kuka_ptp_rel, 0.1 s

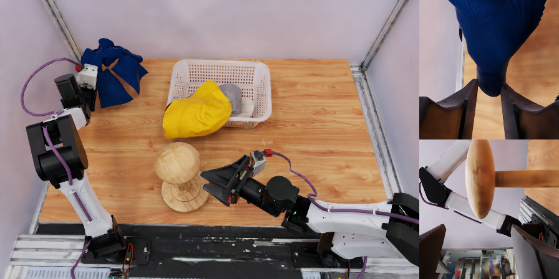R joints 65 67 18 48 7 89, 144 37 210, 53 85 -2, 0 -2 -100, 78. L joints 20 115 71 14 6 28, 513 489 78, 84 20 -50, 1 -93 -36, 27. Camera -170 13 951, 51 3 -86, 2 -100 -2

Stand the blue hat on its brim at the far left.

R: GRIP(78.7)
L: PTP_REL {A1 0.08, A2 0.35, A3 -0.21, A4 0.55, A5 0.18, A6 -0.20}
L: GRIP(0.0)
